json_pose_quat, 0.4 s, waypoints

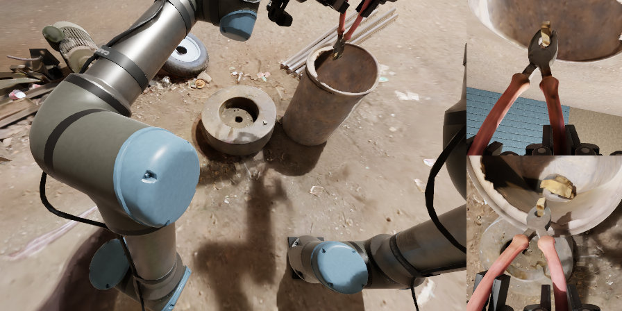R 557 -336 536, 1 30 -95, -94 -32 -11, 16. L 617 -307 515, 14 -88 -45, 96 23 -16, 14. Camera 70 -37 747, 43 3 -90, 1 -100 -2
{"right": {"position": [0.557, -0.336, 0.536], "rotation": [0.127, -0.809, 0.568, 0.083], "gripper": 0.016}, "left": {"position": [0.617, -0.307, 0.515], "rotation": [0.367, 0.494, 0.693, -0.376], "gripper": 0.014}}

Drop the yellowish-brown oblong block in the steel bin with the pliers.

{"right": {"position": [0.559, -0.344, 0.535], "rotation": [0.127, -0.805, 0.575, 0.075]}, "left": {"position": [0.618, -0.316, 0.514], "rotation": [0.363, 0.500, 0.689, -0.380], "gripper": 0.000}}
